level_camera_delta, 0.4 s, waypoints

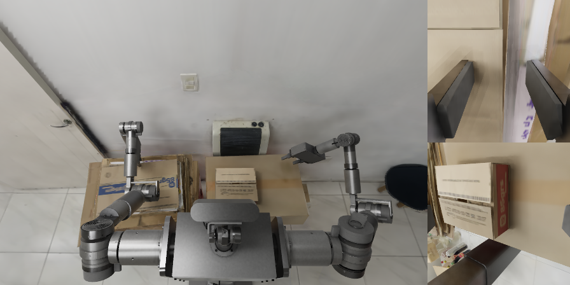R 379 1159 576, -57 82 9, 82 57 -2, 80. L -449 1269 626, 2 99 -13, -11 13 99, 33. Camera 1438, -1 86 51, 100 2 0

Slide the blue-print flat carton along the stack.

R500500500500499501500 L500504501500500500499
